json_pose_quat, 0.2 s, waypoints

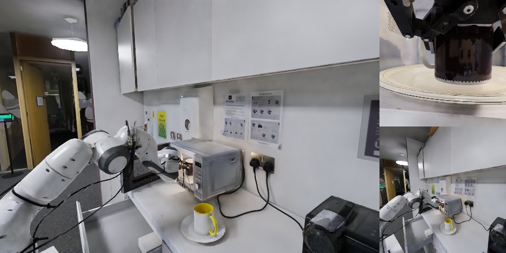R 884 -3 98, 90 -16 -41, -17 -99 1, 81. Camera -57 -754 548, 77 62 -14, 63 -78 -1
{"arm": {"position": [0.884, -0.003, 0.098], "rotation": [0.050, 0.836, -0.069, 0.542], "gripper": 0.081}}

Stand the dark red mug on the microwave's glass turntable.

{"arm": {"position": [0.882, -0.004, 0.094], "rotation": [0.050, 0.838, -0.070, 0.539], "gripper": 0.088}}
